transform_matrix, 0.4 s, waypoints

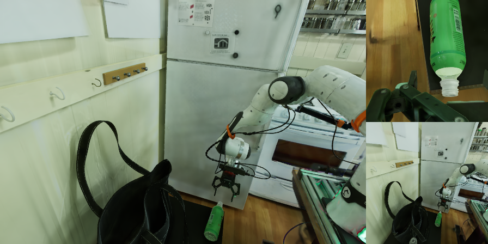R 397 -180 87, 8 69 -72, 99 -11 0, 87. Camera 473 540 879, 22 -87 -45, -96 -27 7
matrix: 0.083 0.994 0.077 0.397 0.714 -0.113 0.691 -0.180 0.695 -0.002 -0.719 0.087; gripper: 0.087

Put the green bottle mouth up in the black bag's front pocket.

matrix: 0.097 0.991 0.095 0.414 0.697 -0.136 0.704 -0.120 0.710 -0.002 -0.704 0.024
